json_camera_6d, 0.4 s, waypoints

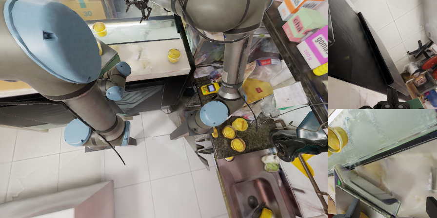R -187 -564 742, -58 44 69, 81 44 40, 87. L -445 -118 770, -79 30 53, -17 72 -67, 0. Camera 746, 7 -31 -95
{"right": {"position": [-0.187, -0.564, 0.742], "rotation": [0.125, -0.788, 0.603, 0.806, 0.435, 0.402], "gripper": 0.087}, "left": {"position": [-0.445, -0.118, 0.770], "rotation": [0.584, 0.622, 0.521, -0.173, 0.722, -0.670], "gripper": 0.000}}

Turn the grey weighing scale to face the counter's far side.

{"right": {"position": [-0.187, -0.565, 0.742], "rotation": [0.124, -0.787, 0.604, 0.805, 0.436, 0.402], "gripper": 0.087}, "left": {"position": [-0.450, -0.120, 0.774], "rotation": [0.586, 0.622, 0.519, -0.170, 0.721, -0.672], "gripper": 0.000}}
